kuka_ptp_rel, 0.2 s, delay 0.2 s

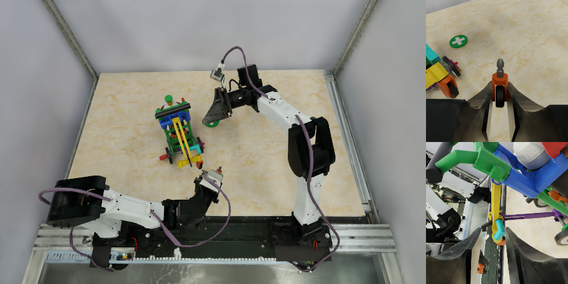R joints 24 113 91 -19 -80 12, 333 10 234, -25 96 -10, 59 7 -80, 30. L joints -87 86 31 44 -61 -4, 169 -29 151, 90 -43 -10, -44 -89 -9, 17. Camera -158 -46 946, 49 4 -87, 1 -100 -4

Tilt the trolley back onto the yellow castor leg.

R: PTP_REL {A1 0.84, A2 0.76, A3 -3.09, A4 11.29, A5 -0.86, A6 7.62}
R: GRIP(30.2)
L: PTP_REL {A1 -1.26, A2 -2.83, A3 -0.42, A4 -13.95, A5 -3.00, A6 -17.69}
L: GRIP(3.3)
